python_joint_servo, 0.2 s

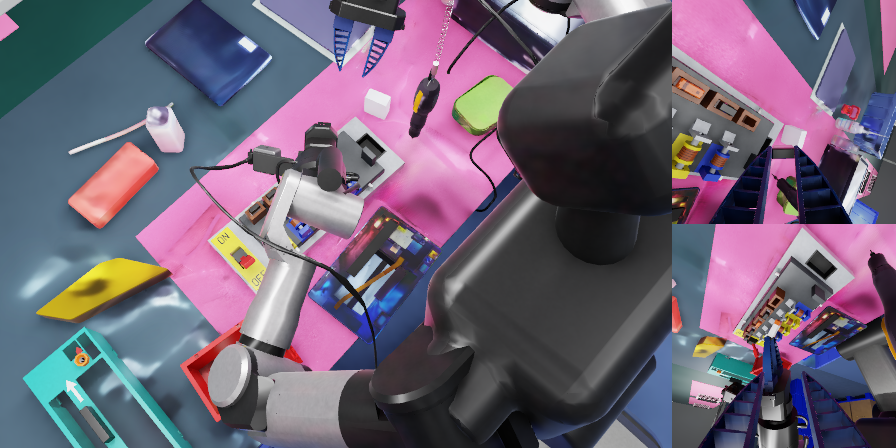R joints -78 -51 57 -50 -116 91 -18, 445 -147 283, -18 51 -84, -84 -52 -14, 37. L joints -41 34 -51 -107 30 56 -20, 427 -45 171, 49 -51 -70, 47 -52 71, 22. Camera 62 298 1150, 23 -24 -94, -73 -69 0
right.servo_j([-1.367, -0.889, 0.987, -0.881, -2.018, 1.588, -0.317])
right.gripper.move(0.037)
left.servo_j([-0.717, 0.595, -0.882, -1.871, 0.526, 0.973, -0.352])
left.gripper.move(0.022)

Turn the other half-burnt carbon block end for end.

right.gripper.move(0.038)
left.servo_j([-0.620, 0.620, -0.778, -1.855, 0.668, 0.836, -0.418])
left.gripper.move(0.000)
